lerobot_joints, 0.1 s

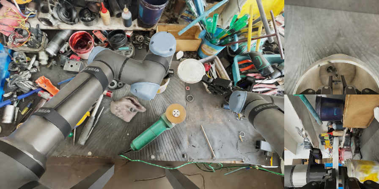R joints -98 -117 -115 -129 203 -90, 551 -267 145, 51 86 0, -1 0 -100, 13. L joints -112 -122 -88 -58 89 -28, 571 -78 67, 2 -3 -100, 9 -100 3, 16. Camera 305 -19 793, 26 1 -97, 3 -100 0
{"right_j1.pos": -98.0, "right_j2.pos": -116.6, "right_j3.pos": -114.6, "right_j4.pos": -128.8, "right_j5.pos": 202.9, "right_j6.pos": -90.0, "right_grip.pos": 15, "left_j1.pos": -112.0, "left_j2.pos": -122.2, "left_j3.pos": -87.9, "left_j4.pos": -58.4, "left_j5.pos": 88.7, "left_j6.pos": -27.8, "left_grip.pos": 19}

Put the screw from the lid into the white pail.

{"right_j1.pos": -98.0, "right_j2.pos": -116.6, "right_j3.pos": -114.6, "right_j4.pos": -128.8, "right_j5.pos": 202.9, "right_j6.pos": -90.0, "right_grip.pos": 0, "left_j1.pos": -112.0, "left_j2.pos": -122.5, "left_j3.pos": -88.3, "left_j4.pos": -57.5, "left_j5.pos": 88.8, "left_j6.pos": -28.1, "left_grip.pos": 4}
